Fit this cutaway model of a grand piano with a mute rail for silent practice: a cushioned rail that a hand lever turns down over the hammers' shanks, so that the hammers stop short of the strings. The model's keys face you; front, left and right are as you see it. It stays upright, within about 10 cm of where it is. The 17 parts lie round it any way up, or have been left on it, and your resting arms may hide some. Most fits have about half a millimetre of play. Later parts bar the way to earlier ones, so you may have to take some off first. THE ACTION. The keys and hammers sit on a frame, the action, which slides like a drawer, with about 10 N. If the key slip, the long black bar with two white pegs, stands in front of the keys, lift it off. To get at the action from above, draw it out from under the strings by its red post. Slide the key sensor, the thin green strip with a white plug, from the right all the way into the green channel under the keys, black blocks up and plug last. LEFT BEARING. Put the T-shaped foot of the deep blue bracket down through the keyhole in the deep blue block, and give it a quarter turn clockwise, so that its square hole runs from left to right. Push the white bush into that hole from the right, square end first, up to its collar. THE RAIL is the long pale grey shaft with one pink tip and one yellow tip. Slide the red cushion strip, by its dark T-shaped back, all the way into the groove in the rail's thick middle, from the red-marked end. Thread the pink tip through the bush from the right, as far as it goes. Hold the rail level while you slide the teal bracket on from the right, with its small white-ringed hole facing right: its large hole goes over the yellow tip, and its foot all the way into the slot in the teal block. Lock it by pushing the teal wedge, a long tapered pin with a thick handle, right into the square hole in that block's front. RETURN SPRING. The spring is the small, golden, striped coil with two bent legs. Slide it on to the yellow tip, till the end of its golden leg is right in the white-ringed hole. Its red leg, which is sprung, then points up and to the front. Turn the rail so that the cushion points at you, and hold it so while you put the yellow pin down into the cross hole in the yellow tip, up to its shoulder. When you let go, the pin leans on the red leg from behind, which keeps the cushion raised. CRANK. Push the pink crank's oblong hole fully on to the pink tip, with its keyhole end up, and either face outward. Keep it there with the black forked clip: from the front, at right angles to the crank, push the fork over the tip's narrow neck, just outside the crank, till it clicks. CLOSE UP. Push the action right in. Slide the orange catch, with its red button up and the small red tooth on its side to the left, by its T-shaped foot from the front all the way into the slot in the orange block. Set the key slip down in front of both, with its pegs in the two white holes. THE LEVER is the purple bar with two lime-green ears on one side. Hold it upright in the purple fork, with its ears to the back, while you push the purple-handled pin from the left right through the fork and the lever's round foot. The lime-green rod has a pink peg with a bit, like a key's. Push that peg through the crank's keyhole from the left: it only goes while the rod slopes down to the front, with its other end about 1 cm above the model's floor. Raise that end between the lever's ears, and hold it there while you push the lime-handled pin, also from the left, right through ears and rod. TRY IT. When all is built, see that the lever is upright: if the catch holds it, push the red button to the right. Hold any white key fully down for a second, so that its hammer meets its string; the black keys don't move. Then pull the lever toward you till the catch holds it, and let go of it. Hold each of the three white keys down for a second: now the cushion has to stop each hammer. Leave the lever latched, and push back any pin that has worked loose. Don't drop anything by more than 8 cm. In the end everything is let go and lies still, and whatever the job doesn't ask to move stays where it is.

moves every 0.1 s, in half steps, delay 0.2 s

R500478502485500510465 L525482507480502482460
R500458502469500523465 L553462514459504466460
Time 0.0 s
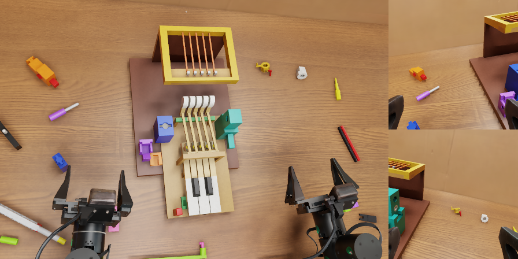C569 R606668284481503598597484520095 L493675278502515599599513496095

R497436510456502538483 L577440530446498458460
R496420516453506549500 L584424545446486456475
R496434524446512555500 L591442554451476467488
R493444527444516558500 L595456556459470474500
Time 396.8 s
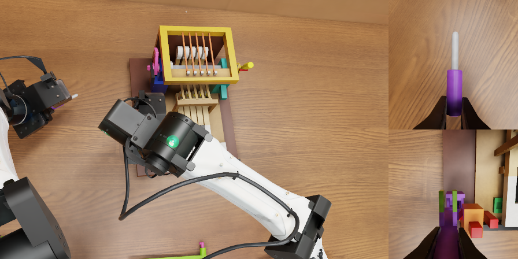C569 R517681294497596528599500510018 L466695315537584539553515416013

L563534450558548520490
L569584437548544519490
L572604427541542516490
L578588426535536516490
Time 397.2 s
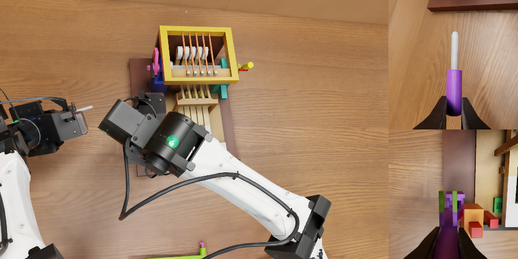C569 R517681294497596528599500510018 L475693306537571560529552420013

L584572426531532515490
L581540452519522510490
L575522474508514503490
L555508494502506500490
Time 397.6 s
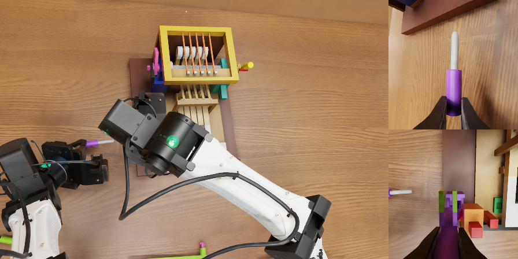C569 R517681294497596528599500510018 L486705296540563566512568428013

L536508500
L516510500494494497490
L504512500494494497490
L498510500496494498490
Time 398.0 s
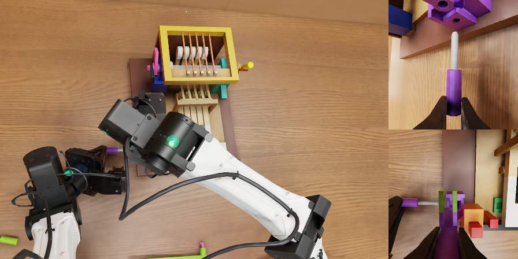C569 R517681294497596528599500510018 L497706294544561566506571430013

L498510500
L498512498494496499490
L498512498494498499490
L498510498
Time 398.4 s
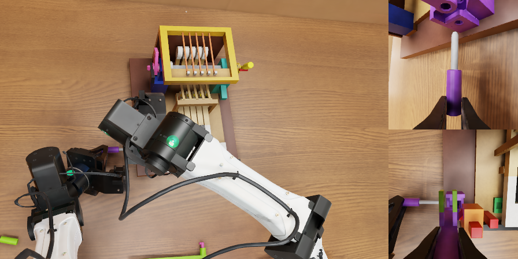C569 R517681294497596528599500510018 L496706295543561567507572431013

L500510498
L500508498
L500506498
L500502500
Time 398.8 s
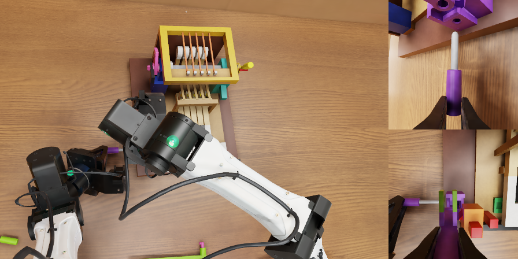C569 R517681294497596528599500510018 L496707294543562566508570429013

hold
hold
hold
hold
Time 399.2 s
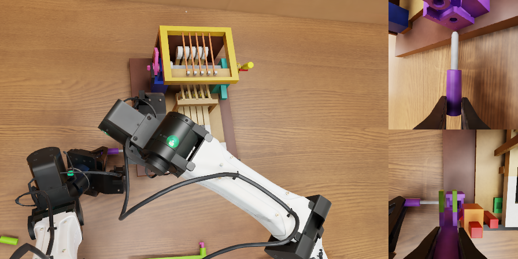C569 R517681294497596528599500510018 L496707294543562565508570429013

R504502502
R507506507
R507504507
R507498513
R508496515
R511494513
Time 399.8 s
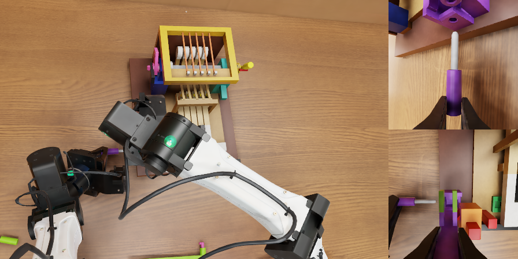C569 R518684294499596527599498510018 L496707294543562565508570429013

R509494511
R509494511
R507494511
R507494511
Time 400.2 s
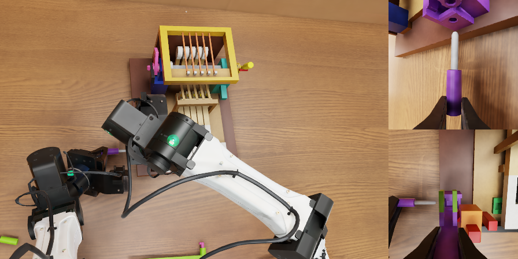C569 R519684294497596526599500511018 L496707294543562565508570429013

R507494511
R507494511
R507494511
R505494511
R505494509
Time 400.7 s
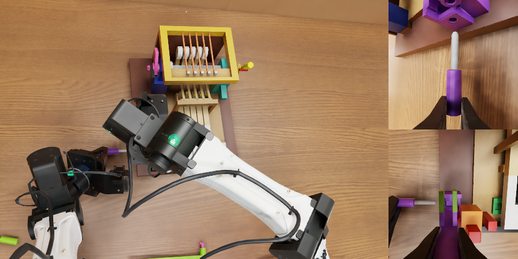C569 R519684294497597526599500511018 L496707294543562565508570429013

R502494504
R502494502
R502494502
R502494502
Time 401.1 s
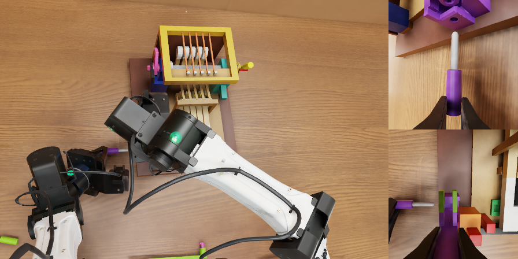C569 R519684295497596526599500511018 L496707294543562566508570429013

R500494502
R500494502
R500496500
R500496500
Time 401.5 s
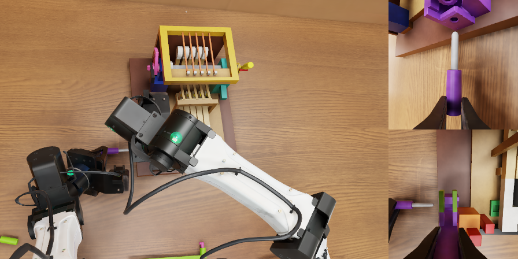C569 R520684295497596527599500511018 L496707294543562566508570429013

hold
hold
hold
hold
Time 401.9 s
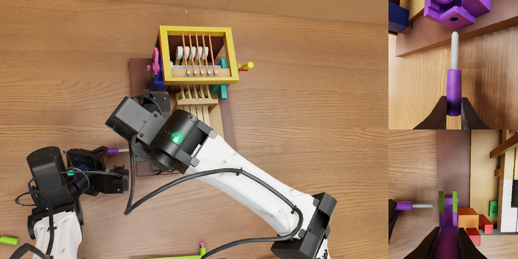C569 R520683296497596528599500510018 L496707294543562566508570429013

hold
R496502500502500502490
R492502499504500502490
R494508497
R496514496502500500490
R496518496
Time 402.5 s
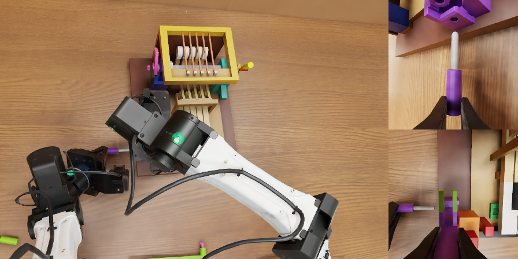C569 R520683296496595530599501510018 L496707294543562566508570429013

R496520498502500500490
R496518500
R496514500
R496508498
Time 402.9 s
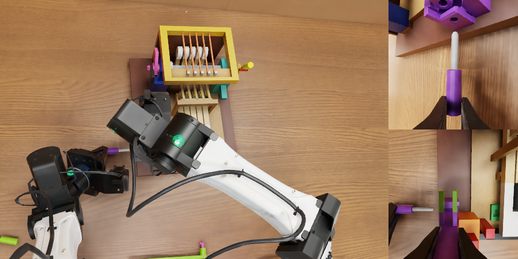C569 R520685296496595531599501510018 L496707294543562566508570429013

R496508498
R496508500
R498506500
R498506500
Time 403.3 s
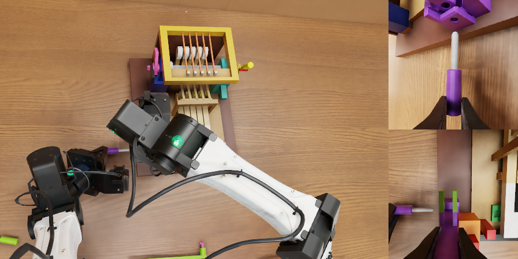C569 R520685296496595531599501510018 L496707294543562566508570429013

R498506500
hold
hold
hold
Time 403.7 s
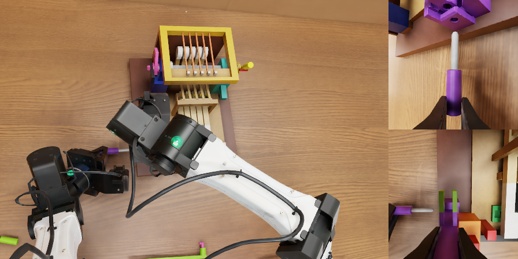C569 R520685296496595531599501510018 L496707294543562566508570429013

R498508500 L506500501
R500512502 L512498503
R500512502 L512498503
R500512500 L510498503
R500516500 L510498505
R500514500 L508498505
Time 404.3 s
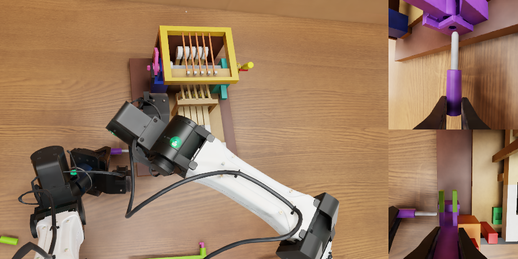C569 R519687297496595532599501510018 L499707294545562565507570429013

R500508498
R500506498
R500506500
R500504500
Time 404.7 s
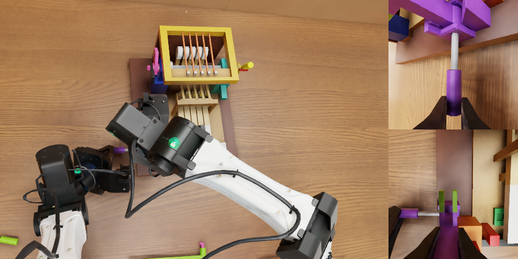C569 R519688297496595532599501510018 L500707295545562565507570429013

L496502498
R500504498 L498502496
R498504498 L498502496
R498504498 L498502496
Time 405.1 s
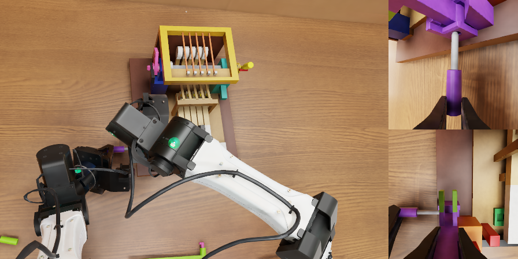C569 R519688297496595532599501510018 L500707295544562565507570429013

R498504498 L500502496
R498502498 L503504494
R498504498 L502504496
R498504498
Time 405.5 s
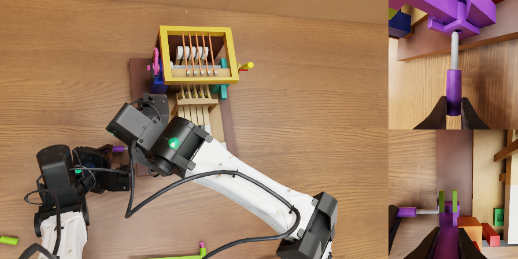C569 R519688297496595532599501510018 L499707295543562566508570429013

R498502498
R498504498
R498502498 L506500499
R498502498 L512500499
R498502498 L514500501
L514500501
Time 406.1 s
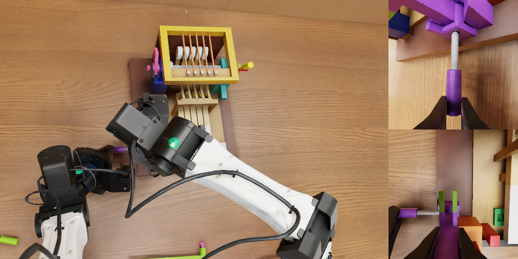C569 R519688297496595532599501510018 L500707295543562566507570429013

L512500501
L512502501
L510502501
L508502501
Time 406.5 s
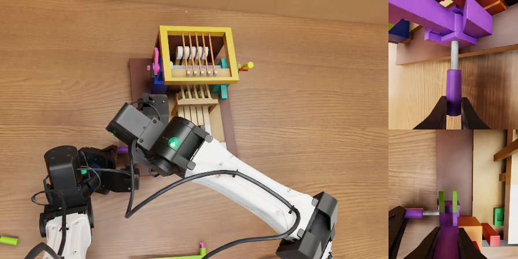C569 R519688297496595532599501510018 L502707295543562566507570429013

hold
hold
hold
L512500501
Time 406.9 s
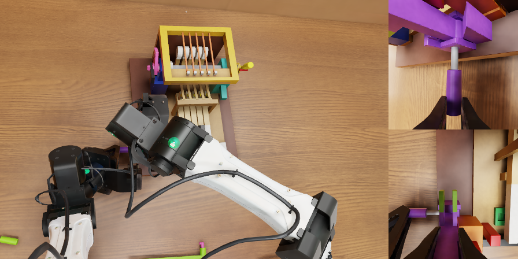C569 R519688297496595531599501510018 L503707295543562566507570429013

L522500502
L530500505
L530500505
L528500503500500498490
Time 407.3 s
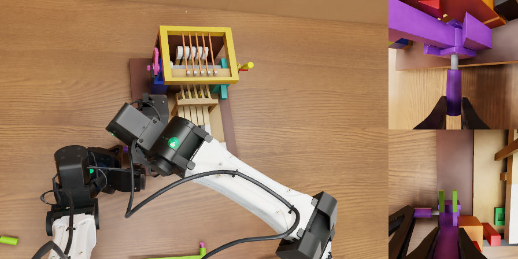C569 R519688297496595531599501510018 L506707296543562565506570429013

L526498501500502496490
L522498500
L522498500498506496490
L522498500498506496490
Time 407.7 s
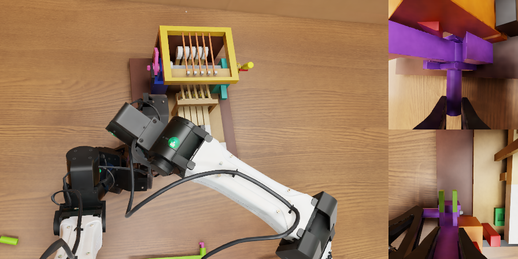C569 R519688297496595531599501510018 L508707296542562566508570429013

L522496500500508496490
L524496500500508496490
L518498500500506496490
L510498501
L506498501498504498490
L500500502
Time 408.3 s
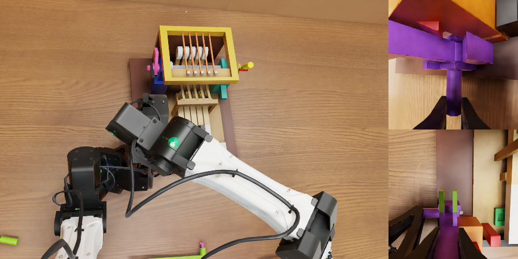C569 R519688297496595531599501510018 L508707296541562567508570429013

L498498502
hold
L502498502
L502498502
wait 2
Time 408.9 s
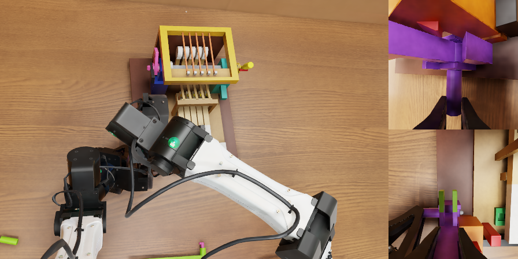C569 R519688297496595531599501510018 L508707296542562566508570429013

L502498502
hold
hold
hold
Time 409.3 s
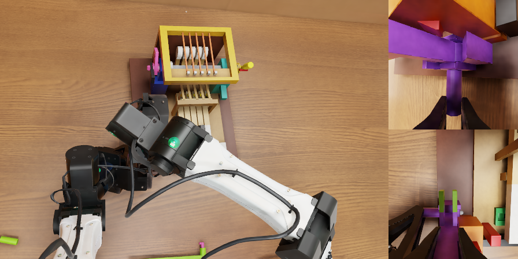C569 R519688297496595531599501510018 L508707296543562565508570429013

hold
R500500500500502502514 L502498502502500500533
R500500500500502502509 L502498500500498500533
R500500500500502500507 L500500502500498500522
